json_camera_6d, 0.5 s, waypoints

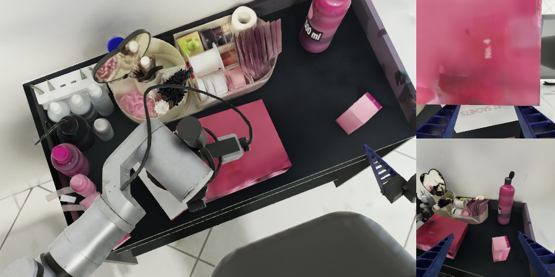R 298 -13 925, -57 -69 44, 81 -56 16, 103. L -35 71 1102, 13 14 98, 36 92 -18, 78. Camera 1140, 0 -23 -97
{"right": {"position": [0.298, -0.013, 0.925], "rotation": [-0.135, -0.448, -0.884, 0.811, -0.563, 0.162], "gripper": 0.103}, "left": {"position": [-0.035, 0.071, 1.102], "rotation": [0.924, -0.377, -0.072, 0.360, 0.916, -0.176], "gripper": 0.078}}

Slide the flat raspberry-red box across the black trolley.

{"right": {"position": [0.298, -0.013, 0.925], "rotation": [-0.135, -0.448, -0.884, 0.811, -0.563, 0.162], "gripper": 0.103}, "left": {"position": [0.006, 0.055, 1.106], "rotation": [0.918, -0.382, -0.109, 0.361, 0.916, -0.176], "gripper": 0.078}}
